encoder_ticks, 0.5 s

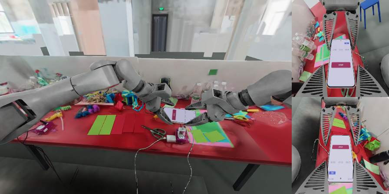R joints -53 -72 14 -135 21 -40 57, 505 -179 238, 49 51 -71, 87 -20 46, 78. L joints -18 45 64 -121 -19 43 -52, 522 -99 242, 23 -65 -73, -87 20 -45, 96. Base. Camera 42 26 612, 87 0 -49, 0 -100 -1
1449,1226,2209,515,2290,1597,2699,78,1843,2558,2774,675,1834,2535,1455,96,0,0,2048

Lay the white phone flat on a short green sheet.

1449,1226,2209,515,2290,1597,2699,37,1840,2568,2765,666,1831,2538,1451,100,0,0,2048
